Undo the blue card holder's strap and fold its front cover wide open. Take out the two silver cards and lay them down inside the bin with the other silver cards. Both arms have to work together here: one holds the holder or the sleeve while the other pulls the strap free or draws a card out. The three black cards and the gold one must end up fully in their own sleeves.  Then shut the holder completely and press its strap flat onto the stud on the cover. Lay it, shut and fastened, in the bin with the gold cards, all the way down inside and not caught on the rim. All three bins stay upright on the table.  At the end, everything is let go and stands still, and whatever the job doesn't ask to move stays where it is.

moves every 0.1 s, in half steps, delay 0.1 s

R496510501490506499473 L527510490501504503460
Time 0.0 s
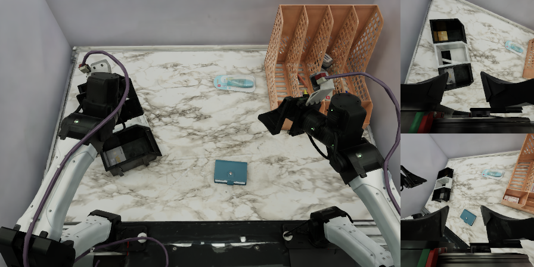C561 R549669362445529578581542541088 L443679371488562578595485527088

R490522503482512498473 L552522480503508503460
R486530504473516497480 L574530471504510506463
R484526503472520496500 L576524471509506505491
R488518509472524496500 L567512477514500503494
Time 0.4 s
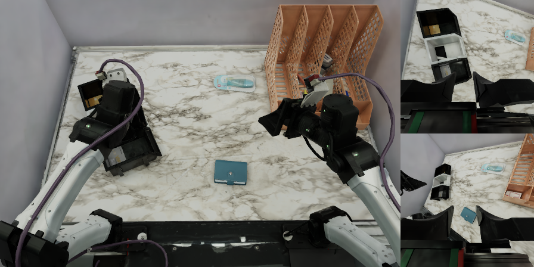C561 R547674361448538576583543536061 L453685367494564576598488518044

R490508509473526497500 L564510482516496502500
R493506508475528500500 L563512484516494502500
R493504508475528500500 L565514485516494502500
R491510507473528499500 L568516488516494502500
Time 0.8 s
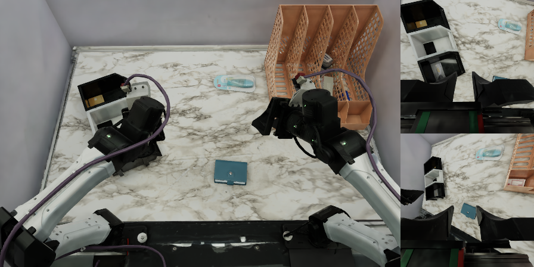C561 R544680362456552573587544521061 L466689361498563578599490511041

R489512507473528499500 L568522488516496503500
R489512507473528499500 L568522488516496503500
R490512505473528499500 L569520486516496502500
R489512507473528499500 L570518487515496501500
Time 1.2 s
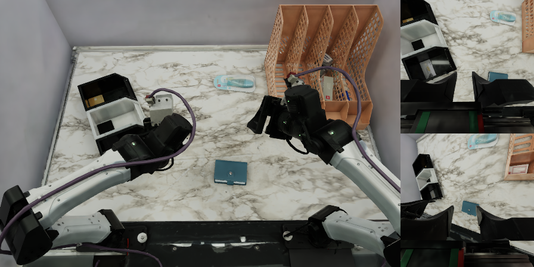C561 R542685362465565568590543505061 L478694356501561579600494504041

R487512506473528499500 L570520487515496501500
R486514504473528499500 L570518487515496501500
R486514504473528497500 L575514486517498500500
R486514504473526497500 L581506488518498498500
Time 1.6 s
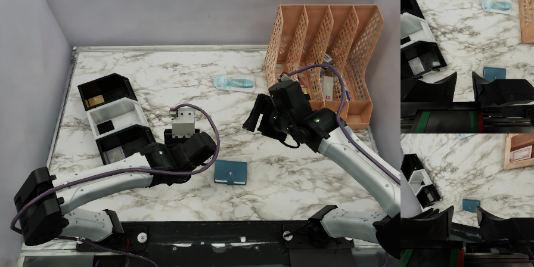C561 R540690363474575560591541488061 L490702351502560580600498499041

R488516504472526496500 L586498490519500494500
R489516502472526496500 L590494491520500492500
R487518500472526496500 L591494489520500492500
R486518497472526496500 L591496489517500493500
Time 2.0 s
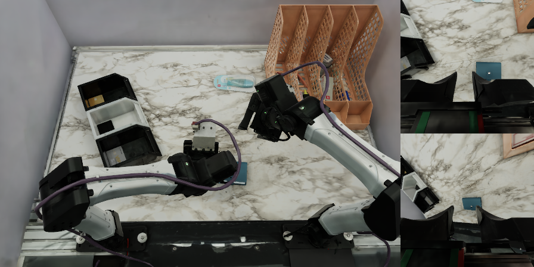C561 R538695363482584550590535473061 L502708346504559581600502493041

R486520497470526496500 L593500490517502493500
R484522498468528495500 L590502491517502493500
R486518497470526494500 L579500494517500493500
R483524494466526494500 L567510502515500493500
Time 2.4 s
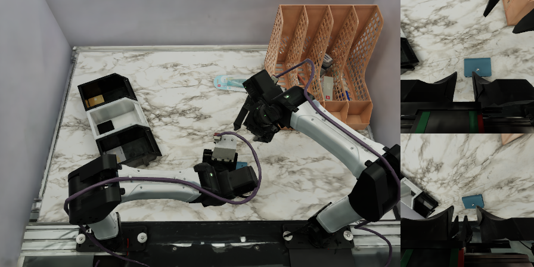C561 R535700364489592539587528459061 L514713342507557582599504488041

R480526491461528495500 L555516511515498493500
R482518490470522496500 L539508516513496492500
R484518486469522498500 L529510521513496492500
R487512483472520496500 L522506522513496492500
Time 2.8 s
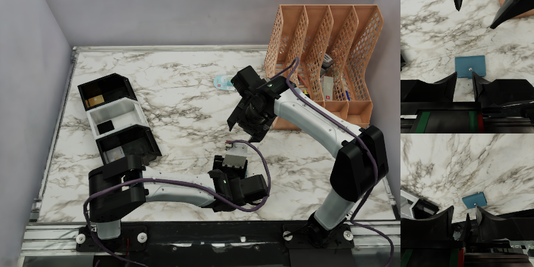C561 R533706365496597525582517446061 L521720341508556582599505487041

R486508486473520499500 L517508525513496492500
R487508489475518498500 L507516524511496498500
R490510486475516498500 L497512520510496501500
R492506487475514498500 L495504520510496501500
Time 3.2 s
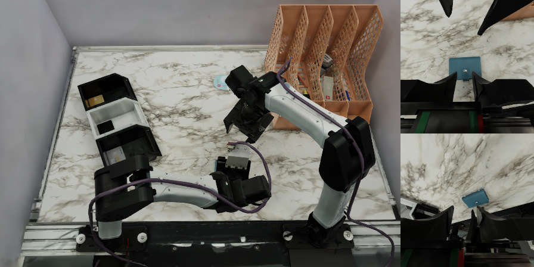C561 R530709365499599515578510438061 L524722342511555583599500486041

R491504488477514498500 L493494519510496501500
R491506488478514496500 L491494518509494503500
R494506487478514496500 L490494518509494503500
R496504488480514497500 L488494517509494503500
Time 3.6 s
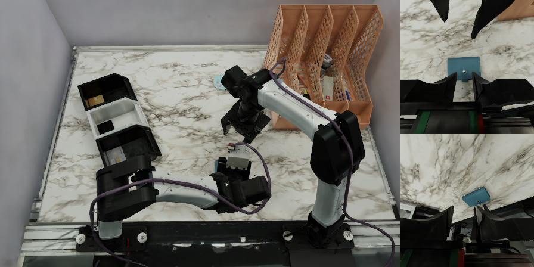C561 R528711365501600506575504434061 L525723342512554583599499486041

R498498489484512498500 L490494516509494503500
R500492487488508498500 L492496512507496505500
R501488490492506499500 L494500506
R503488491494506498500
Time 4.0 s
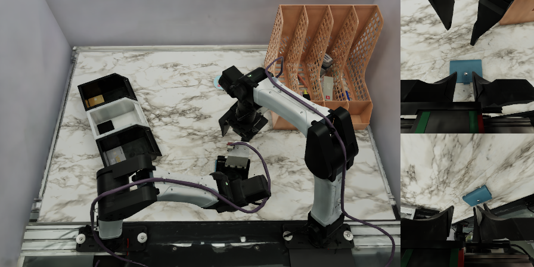C561 R527713365501600502573501432061 L524722344510551585599501488041

R503490492494506498500
R503490492494504498500
R503490492494504498500
R502494494
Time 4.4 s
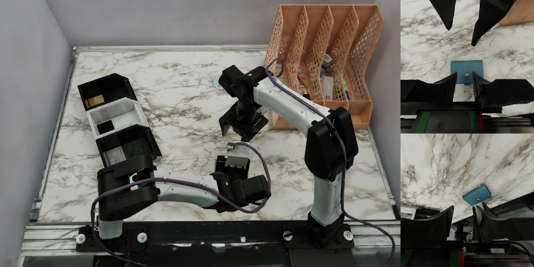C561 R527712364501600501572500431061 L523722344509551586599502488041

R504500495
R503502497
hold
hold
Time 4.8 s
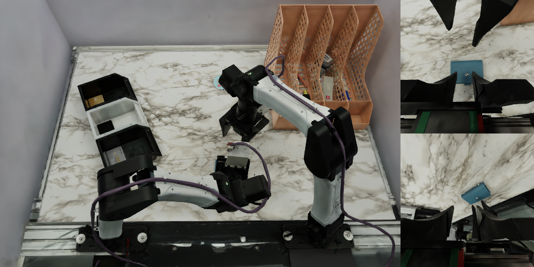C561 R528711363502600499571498430061 L523722344509551586599502488041

hold
L504510495
L506520494498498499500
L508528490498496499500
L510532489
L512524489499494496500
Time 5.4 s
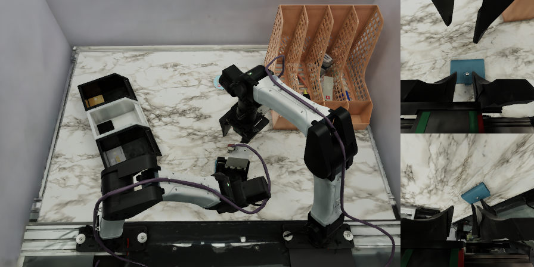C561 R528711363502600498571498430061 L523726344507551585599505489041

L515514493501494492500
L515510495503496492500
L515514495501498492500
L515514495500500494500
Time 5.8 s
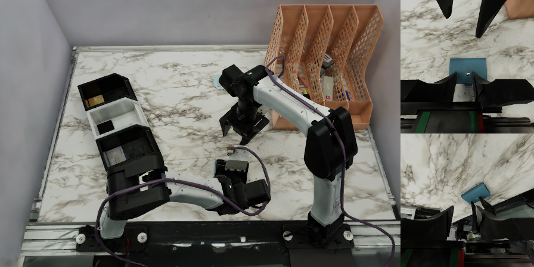C561 R528711363502600498571498430061 L523728344505551586600505491041

L515514495498500493500
L513514492498500495460
L514514490496502494460
L510512489495502496472
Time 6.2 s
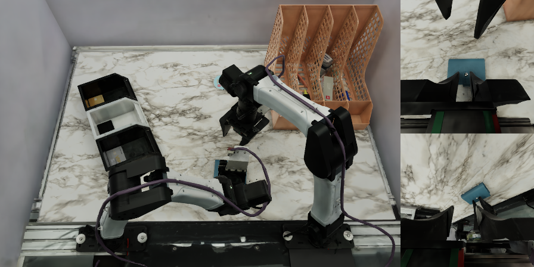C561 R528711363502600498571498430061 L523728344505549587600503492024

L508514490494502498481
L508514490494502498481
L507514492494502498481
L507512492
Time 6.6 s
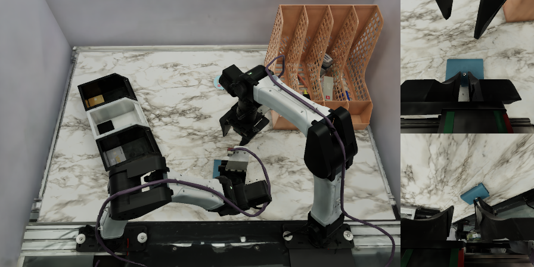C561 R528711363502600498571498430061 L524728344505549587600503493019

L507512492
L507504492
L507498492
L506492494
L506486494
R503504492499500502500 L506484494496506501490
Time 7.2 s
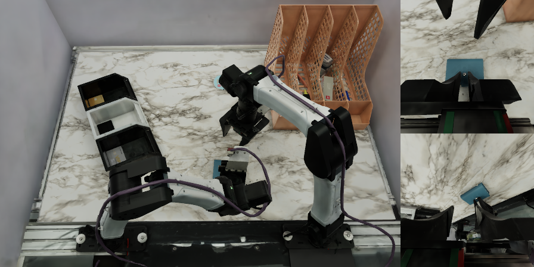C561 R528711363502600498571498430061 L524728344505549587600503493020

R505508487497500503500 L506482494496508499490
R509510480 L506480494496516499490
R507504481498500506500 L508480494496522499490
R504498482501498509500 L508480494496532499490
